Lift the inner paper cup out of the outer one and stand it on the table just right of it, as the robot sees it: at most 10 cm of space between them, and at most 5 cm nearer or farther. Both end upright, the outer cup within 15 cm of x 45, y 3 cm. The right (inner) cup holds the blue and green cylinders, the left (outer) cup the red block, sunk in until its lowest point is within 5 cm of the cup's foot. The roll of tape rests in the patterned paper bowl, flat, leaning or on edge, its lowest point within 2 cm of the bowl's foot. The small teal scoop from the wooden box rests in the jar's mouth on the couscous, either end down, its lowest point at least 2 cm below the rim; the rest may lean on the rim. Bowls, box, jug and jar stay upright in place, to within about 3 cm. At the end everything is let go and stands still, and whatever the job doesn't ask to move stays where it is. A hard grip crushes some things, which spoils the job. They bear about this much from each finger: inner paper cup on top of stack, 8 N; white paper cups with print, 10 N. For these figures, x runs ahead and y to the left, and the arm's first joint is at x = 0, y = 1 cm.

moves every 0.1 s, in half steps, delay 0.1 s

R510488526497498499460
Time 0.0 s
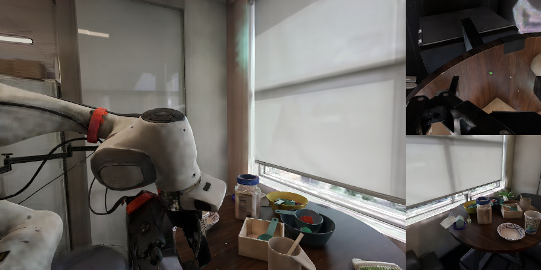C505 R498582366514592536459472587088e371503332

R520476550496496499460
R522476548496498499460
R532470561496498499461
R541468569496498499471
R547464582496498499480
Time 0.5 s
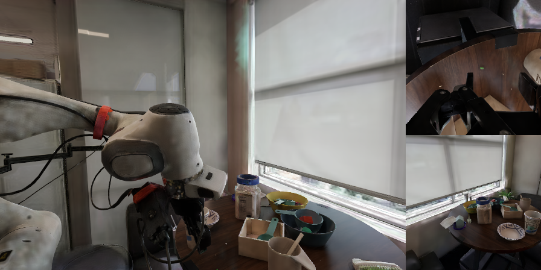C505 R500579374513593534456475586049e374502332

R543468568497498499489
R544470572497498499500
R547470573497498499500
R550466583496498499500
R543472570
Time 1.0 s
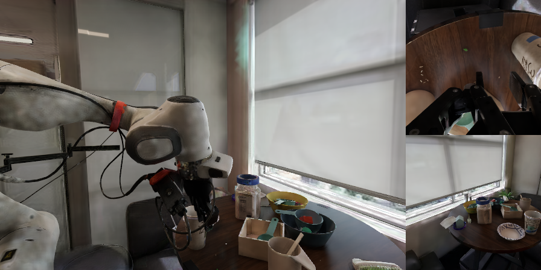C505 R504574386513594531453478586037e381498335

R545472576496500499500
R546472580496498499500
R549468587496498499500
R545472574
R546474578497498499500
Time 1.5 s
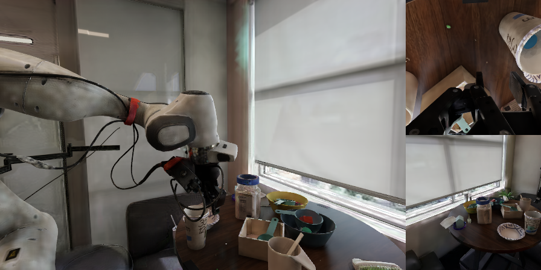C505 R510570400513595528451482585037e389495340

R546474580497498499500
R549470589496498499500
R541474577
R545474580496498501500
R545476580496496501500
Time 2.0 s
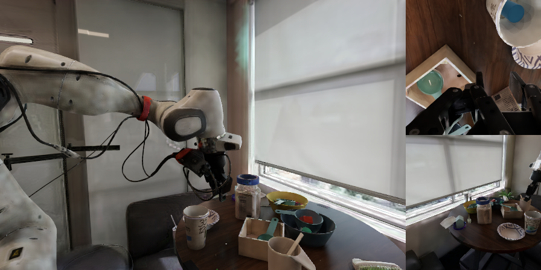C505 R517566414514596525449486585037e399493347

R545472588496496501500
R536476574
R537476576495498504500
R538474578493498504500
R543472587492496502500
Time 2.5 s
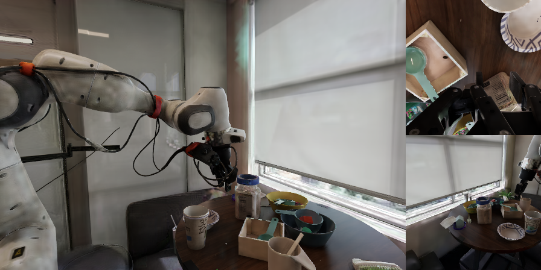C505 R523563428515596523446488584037e409492355

R538476572494496502500
R541478575492496502500
R543478575490498503500
R546476584490498501500
R541478569492498501500
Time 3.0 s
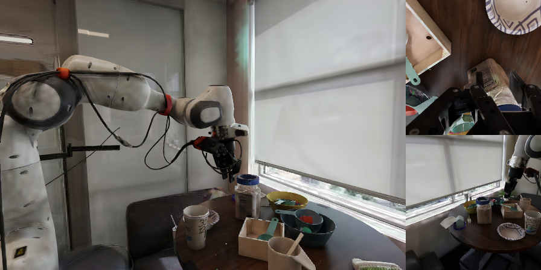C505 R528560443513597521444490582037e418493364

R542482573489498499500
R545482574489496499500
R548478583489496499500
R541480571492498501500
R545484574490498501500
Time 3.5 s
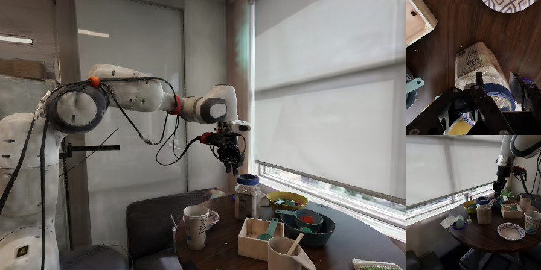C505 R533558455513597518441493581037e427497373

R547486573489498499500
R547486575489498499500
R544488572491498499500
R535490550493498498500
R532492540493500498500
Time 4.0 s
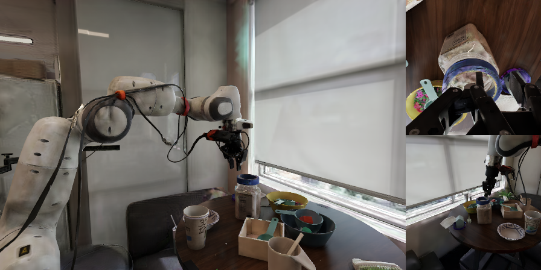C505 R539557468512598515439495579037e437503383

R527492533493500498500
R522492531494500500500
R520494529
R519496526
R518496524
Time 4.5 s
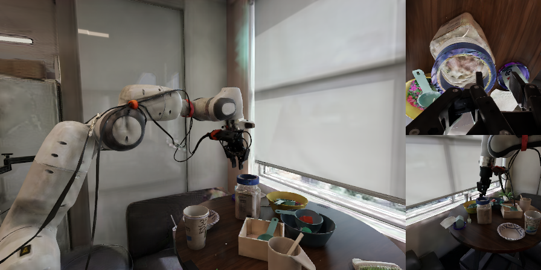C505 R542558475512598513438497579037e443509389

R515494520495500497500
R515494520
R512494517
R510494512
R508492506
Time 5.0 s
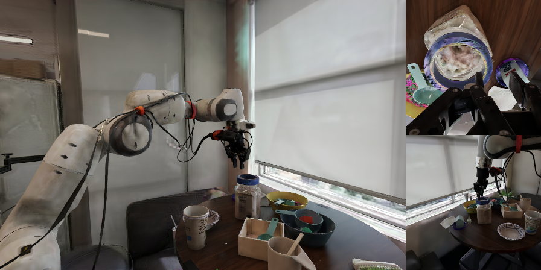C505 R544558478512598513438498578037e446513393

R507492502
R504490499
R504492499
R503492497
R502494499
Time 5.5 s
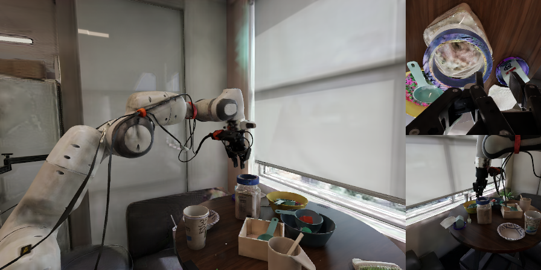C505 R544558478513598512438498578037e447514394

hold
hold
hold
hold
hold
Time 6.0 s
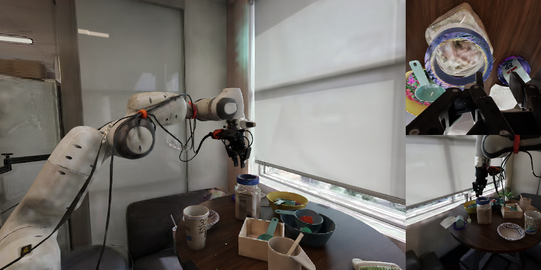C505 R545557478513599511438499579037e447515394

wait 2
R501520496497500503500
R499540492494500506500
R502552493494500508500
R505556496494500506500
R506548498496500506500
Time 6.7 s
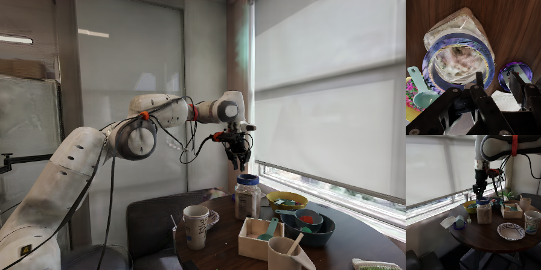C505 R544562478510599509438500579037e448516395

R505540496
R505522496
R505510496
R504502494
R504500494
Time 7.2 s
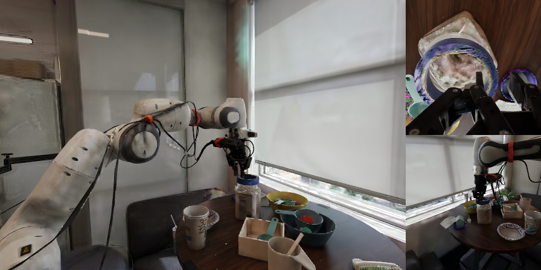C505 R544568478508599506438500579037e449518396

R504500494500502500462
R504500494500502500462
R505500496500500500464
R503500497500500500474
R502500499500500500483
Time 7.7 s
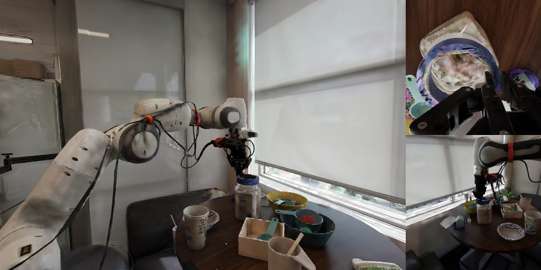C505 R545568478508599506439500579014e450518396

R500500500500500500487
R500500500500500500487
R498500501500500500487
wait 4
R498490501502500499490
R498478501503500497490
R498460501505500496490
R496442499506500494490
R496450499506500494490
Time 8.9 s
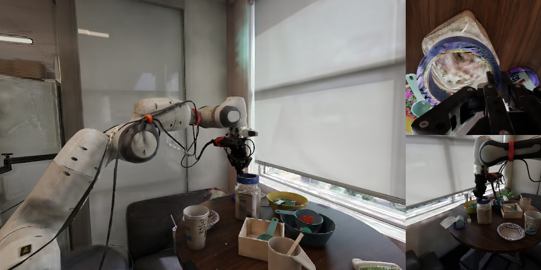C505 R545566478509599507439500579013e449518396

R496464499
R496482499
R496494499
R496498499
R496498499
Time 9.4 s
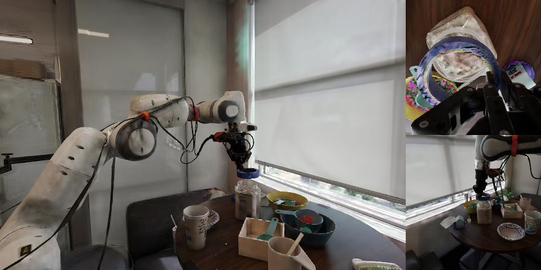C505 R545561477511599509439500579012e448516395

R496498499
R496498499
hold
hold
hold
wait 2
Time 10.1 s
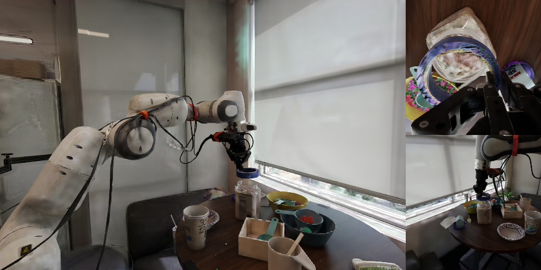C505 R545560477512599509439500579012e447515394

hold
hold
R477500493501504502490
R452498482501508502490
R426498471499510503490
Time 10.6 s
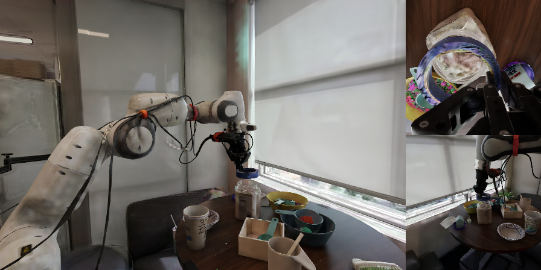C505 R543561477512599509440500580012e445513393

R406498461499512503490
R399498454499514503490
R398510449498514501490
R401520446496516501490
R403530445496516499490
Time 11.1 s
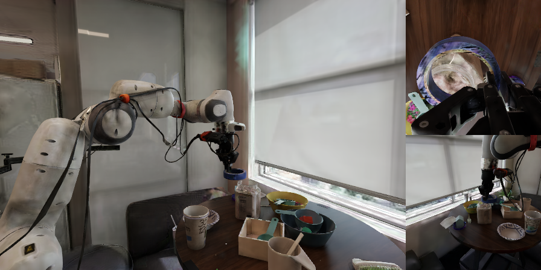C505 R527561472509599509447497585012e434503384

R408542448496514499490
R413550450495514497490
R418556453497514497490
R425562457497514497490
R429566462497514497490
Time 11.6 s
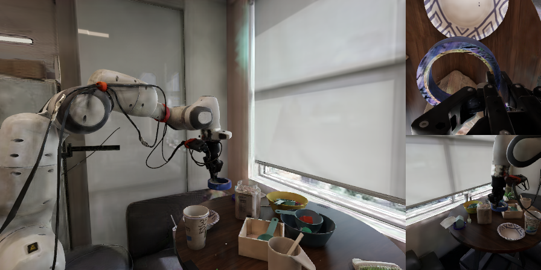C505 R513569465508599507455497589012e423496375

R435570466496514495490
R455546477496510495490
R462550481496510495490
R465554484496510495490
R465562484496512495490
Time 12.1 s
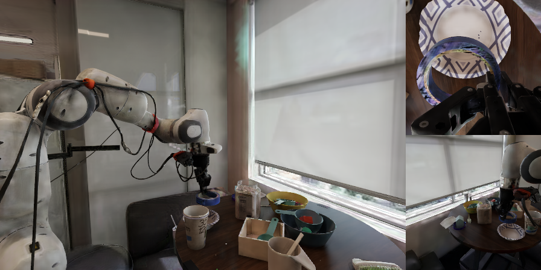C505 R502583460508600506463497593012e417494369

R475546489496508495490
R483542493496506495490
R491536497498506494490
R496536499498504494490
R498526501498502494490
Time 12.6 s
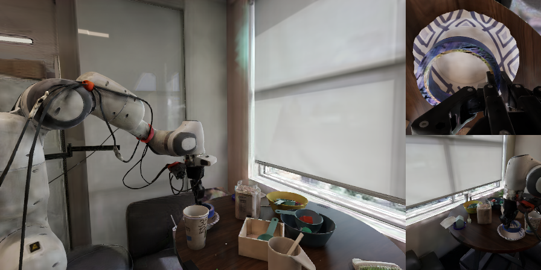C505 R497593457507600505469498595012e416493368

R501520504496500495490
R506516506496500495490
R507514510498500494490
R510514512498498494490
R510512512496498495490
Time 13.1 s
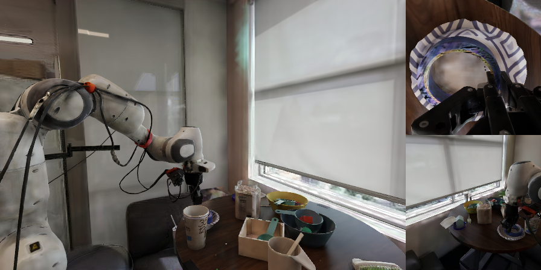C505 R496598456508600505470497595012e416493368

R512512513496498495490
R512514513496498495490
R513516515496498495490
R513512515496498495490
R513506515496498495490
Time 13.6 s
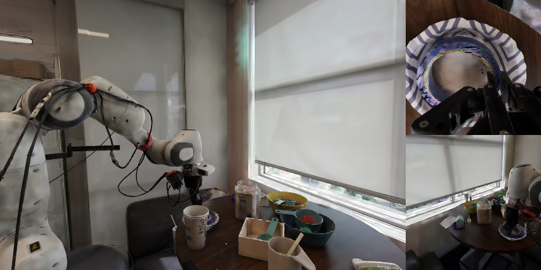C505 R496601456508600505470498595012e416493368

R513500515496498495490
R513498515
R513496515496498495514
R513496515497498497508
R512496513497498499508
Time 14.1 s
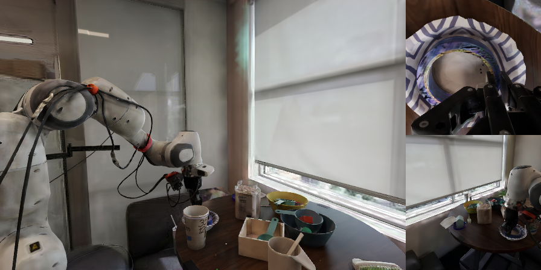C505 R496602456510599504470499595016e417494369

R513498508
R509500501
R505502496
R500502494
R496502493
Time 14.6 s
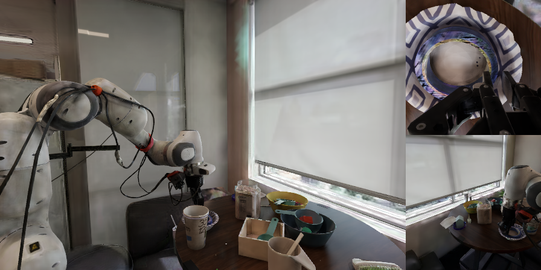C505 R498602458511599504469499595020e418494370

R496502493
R494500496
R496500495
hold
hold
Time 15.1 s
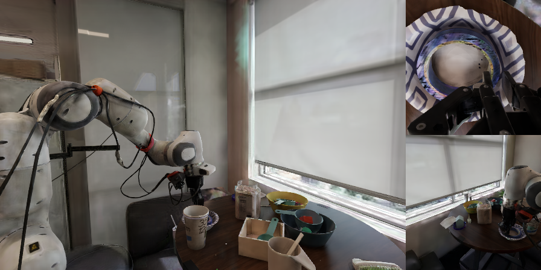C505 R497602458510599503470500595020e418494370

hold
R499474498
R499452496500496500500
R497418478501488502514
R497392459499482504514
R495378430500476506511
R491374413500474506500
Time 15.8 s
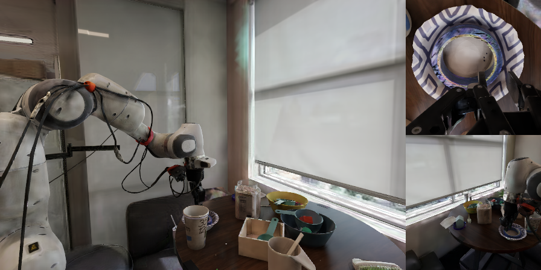C505 R498590453509600501463502593034e414493366

R487394407501476508500
R483418409503478510500
R483438415503478510500
R484464444504484507500
R483480440504484507500
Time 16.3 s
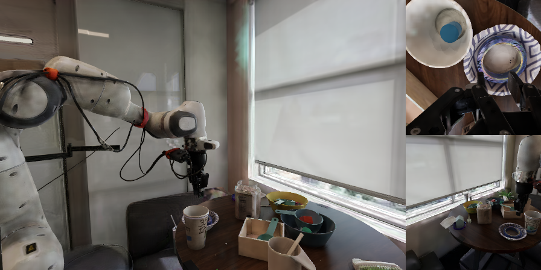C505 R498574437506600499451504587034e408492356

R482494437504484507500
R482498430505484509500
R484498431504486507500
R484502442506488506500
R483508455506490504500
